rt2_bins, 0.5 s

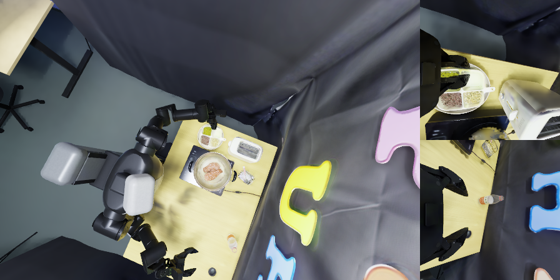R 483 -354 235, 78 18 -60, 24 -97 3, 92. L 260 513 38, 40 -26 -88, 11 -94 33, 15. Camera 337 202 1446, -6 14 -99, 93 38 0

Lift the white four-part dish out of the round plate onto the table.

0 128 128 128 128 128 128 0 128 128 128 128 127 129 255
